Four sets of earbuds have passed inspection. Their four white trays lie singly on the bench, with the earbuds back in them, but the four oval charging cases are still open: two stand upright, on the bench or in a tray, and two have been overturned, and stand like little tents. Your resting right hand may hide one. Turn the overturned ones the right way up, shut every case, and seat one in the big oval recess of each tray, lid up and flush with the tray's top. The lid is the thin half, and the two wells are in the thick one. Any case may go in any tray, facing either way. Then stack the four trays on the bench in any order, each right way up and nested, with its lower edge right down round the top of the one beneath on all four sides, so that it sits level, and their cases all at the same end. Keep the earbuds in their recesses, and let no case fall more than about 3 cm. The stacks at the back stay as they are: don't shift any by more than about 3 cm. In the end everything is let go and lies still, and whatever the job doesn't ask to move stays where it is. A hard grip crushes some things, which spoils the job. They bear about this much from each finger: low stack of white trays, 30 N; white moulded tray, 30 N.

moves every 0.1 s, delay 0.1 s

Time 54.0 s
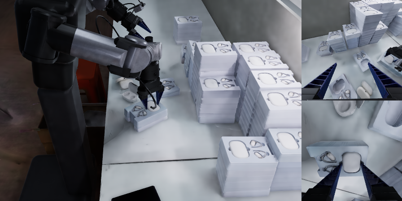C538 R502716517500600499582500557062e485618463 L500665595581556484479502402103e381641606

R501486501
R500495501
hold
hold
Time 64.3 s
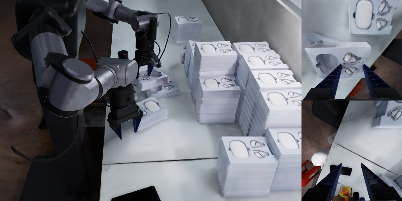C538 R479696448500600500582500557062e452600395 L492703549496599486419489442064e453633606

L488495417501501498490e531505443
L486494433502502497490e523501450
L487495451502502497490e516498461
L492497472e509498476
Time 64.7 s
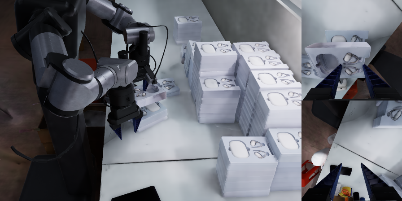C538 R479696448500600500582500557062e452600395 L487701518499599487419491443064e465636585

L497499490e503499490
L500500498
hold
hold
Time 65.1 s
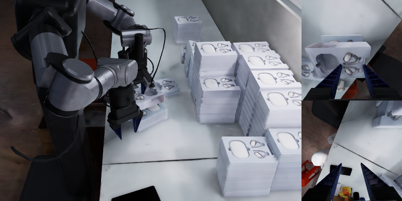C538 R479696448500600500582500557062e452600395 L486701513499599488418492443064e467636580

hold
L501501498
L502503498
L502504498
L502505498e508490500
L502505497e509488500
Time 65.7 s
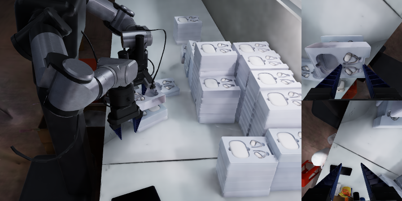C538 R479696448500600500582500557062e452600395 L486702512499599487418492443064e467635579

L505504501
L502503500
L502503499
L502504498500500501490
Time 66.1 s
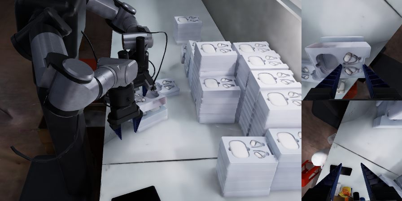C538 R479696448500600500582500557062e452600395 L487703512500599488418493443064e469633579

L502504497e504495496
L502504497e505494497
L503504499
L503505500
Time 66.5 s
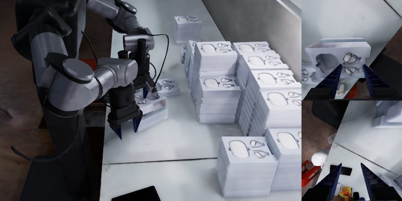C538 R479696448500600500582500557062e452600395 L488705511499599488418492443064e470632578

L501503499
L501503498
L501504497
L501505497
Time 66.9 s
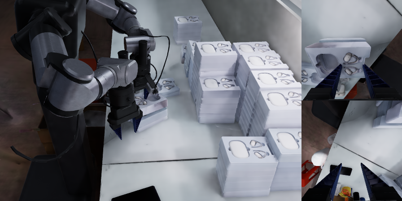C538 R479696448500600500582500557062e452600395 L489706511499599488419492442064e470632577

L501505497
L501505497
L499503496
L498502495
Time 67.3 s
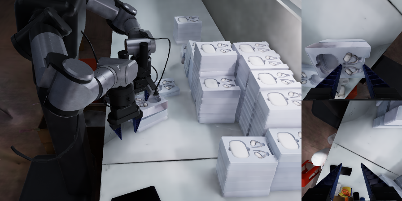C538 R479696448500600500582500557062e452600395 L489708509499599488419492443064e470632576

L499501496
L499500496
L499500495
L499500496
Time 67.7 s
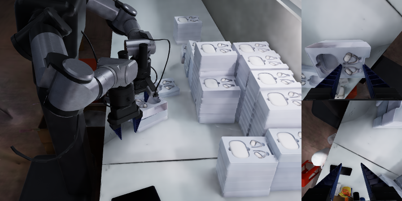C538 R479696448500600500582500557062e452600395 L489708508499599488418492443064e470633574

L500502498502500501490
L500504498504500501490e505495489
L499505498504500500490
L500505498504500499490
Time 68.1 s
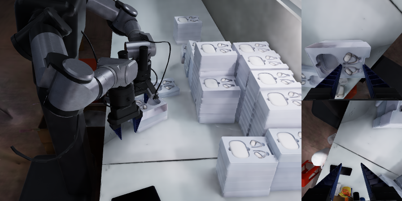C538 R479696448500600500582500557062e452600395 L489710507498600491419494442064e471632571

L499505498504501500490
L500503499
L500504499502500500490
L499505499503500500490
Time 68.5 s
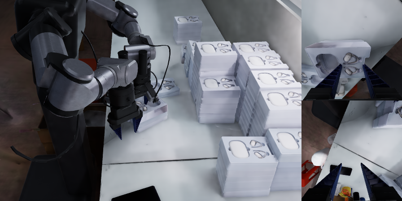C538 R479696448500600500582500557062e452600395 L489711507499600496418497442064e472631568

L499506499503500500490e503494491
L500500500500500500490
L500500500500500500490
hold
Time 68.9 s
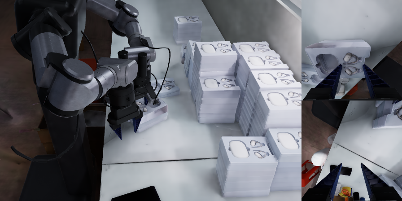C538 R479696448500600500582500557062e452600395 L489712507499600499418498442064e473630565

hold
hold
L499500500500500500514
L499500500500500500508
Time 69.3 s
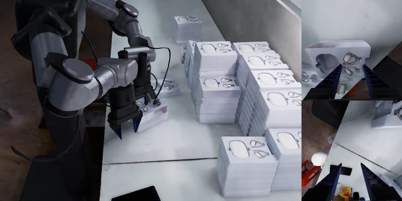C538 R479696448500600500582500557062e452600395 L489712507499600499418499442066e473630565

L500500500500500500505
hold
hold
hold
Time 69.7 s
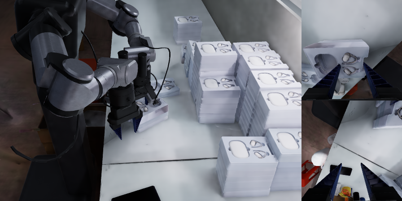C538 R479696448500600500582500557062e452600395 L489712507499600499418499442073e473629565

L500496500
L500491500
L501482499
L502475499
L501471513503498497500
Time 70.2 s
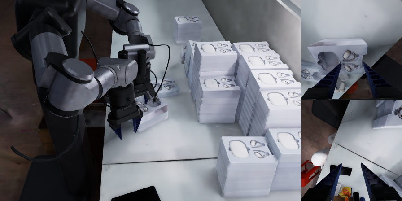C538 R479696448500600500582500557062e452600395 L489707507499600499418499442073e474627566

L500470527506496494500e511476518
L500482519504498496500e509481513
L501494506
hold
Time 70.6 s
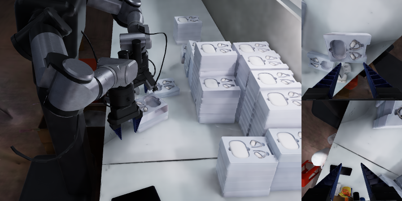C538 R479696448500600500582500557062e452600395 L489699514504600505421506439073e477621571

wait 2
L499503506501499499500e500501503
L497511522505497496500e497503510
L493520541508495492500e494507519
L485526554510494490500e491510527
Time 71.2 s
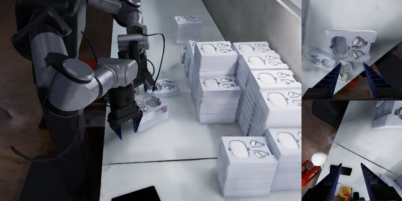C538 R479696448500600500582500557062e452600395 L489701519508599509423512437073e476622574

L476527559510493490500e488511530
L469524557508494492500e486511531
L467519550505495494500e486509529
L470513537503496495500e488506523
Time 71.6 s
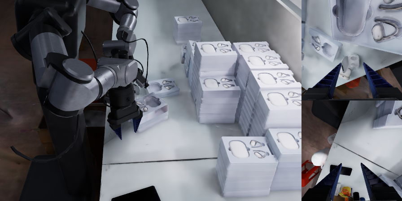C538 R479696448500600500582500557062e452600395 L480711542521595523433531432073e472626585

L479507522501498497500e492504514
L490502508e496502506
L498500502
hold
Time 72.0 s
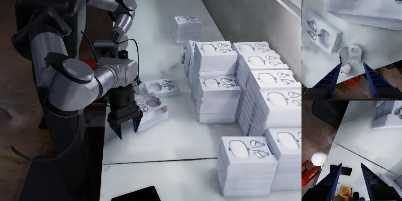C538 R479696448500600500582500557062e452600395 L473714550523594525436534431073e469627591

hold
hold
L502504501500499500529
L503507502500499500529
L504509503500500500518
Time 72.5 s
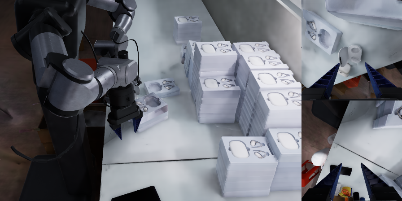C538 R479696448500600500582500557062e452600395 L474715550523594525437534430091e469627591

L503510504e505493497
L503510505e506492496
L505508505
L503505502
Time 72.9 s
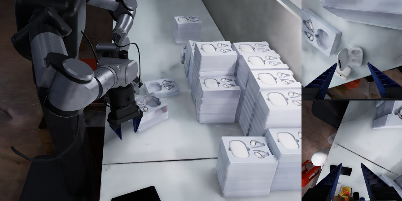C538 R479696448500600500582500557062e452600395 L475718552523594525436534431101e470626590

L503506502
L502508502
L501509503
L501508502
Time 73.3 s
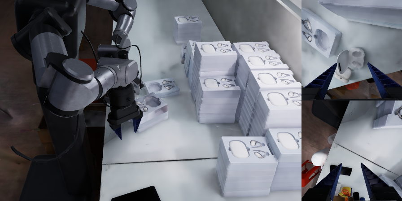C538 R479696448500600500582500557062e452600395 L476721553523594525437534430101e469626591

L501507501
L501506501
L501506501
L501506501
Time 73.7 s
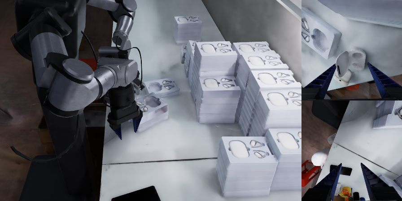C538 R479696448500600500582500557062e452600395 L477723553523594525437534430101e469627591

L500506500
L500504500
L499502499
hold
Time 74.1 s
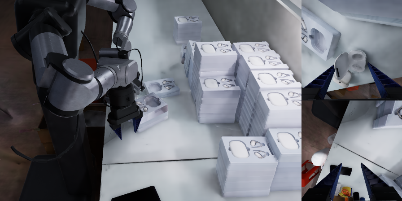C538 R479696448500600500582500557062e452600395 L477725554523594525437534430101e469628591

hold
L500501500500499500460
L500501500500499500460
L500500499500500500460
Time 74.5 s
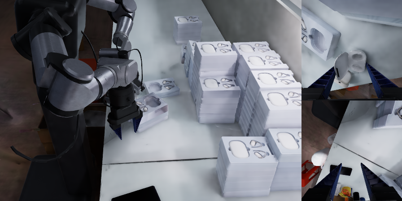C538 R479696448500600500582500557062e452600395 L477725554523594525437534430079e469628591

L500500499500500500478
L500500500500500500489
hold
hold
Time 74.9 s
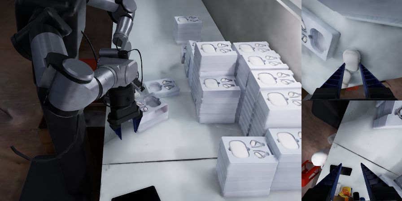C538 R479696448500600500582500557062e452600395 L477725554523594525437534430047e469628590

hold
hold
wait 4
L501501501495500505532
L502501502490500509532
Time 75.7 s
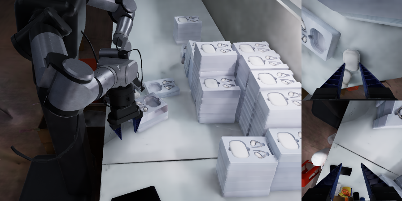C538 R479696448500600500582500557062e452600395 L476725554521595524436532430053e468627592

L506500503489499509521
L504502501488499510500
L504501501493499505500
L505502503495499504500
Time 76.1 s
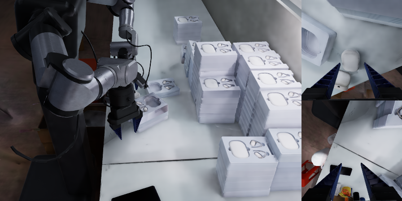C538 R479696448500600500582500557062e452600395 L477726555508599509433512427079e467622601

L501504499492500507500
L505503503493499506500
L503501502496499503500
hold
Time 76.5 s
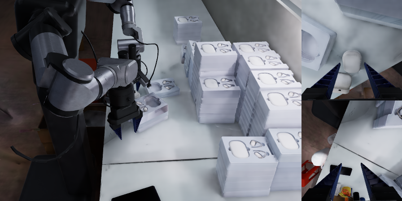C538 R479696448500600500582500557062e452600395 L478727555500600501433500426079e465620604

hold
hold
hold
L500500500500500500460
L500500500500500500460
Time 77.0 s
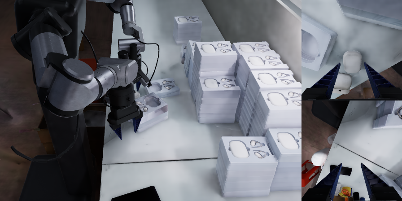C538 R479696448500600500582500557062e452600395 L478727555500600500433500426073e465620605

L500500500500500500460
L500500500500500500460
L500500500500500500460
L500500500500500500460
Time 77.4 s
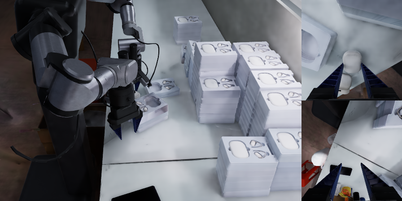C538 R479696448500600500582500557062e452600395 L478727555500600500433500426056e465619605

L500494500
L500488500
L510476489500502499490
L520468479499504498490
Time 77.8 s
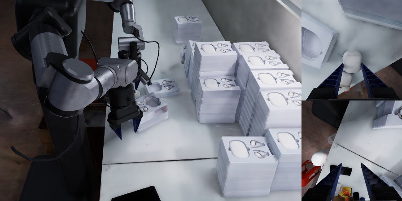C538 R479696448500600500582500557062e452600395 L478724555499600500433500426056e466618605

L526464472498505497490
L523465474498505498490
L523465473498505498490
L524465474498504497490
